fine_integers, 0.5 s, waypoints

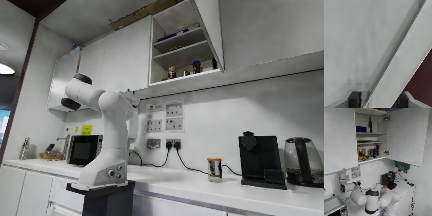R 443 353 644, 11 -19 98, -88 43 19, 40. Camera -517 -570 158, 82 51 25, 52 -85 3
44287,35318,64393,2347,-64,10979,3985

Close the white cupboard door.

43579,35132,62178,2257,-347,10976,6796
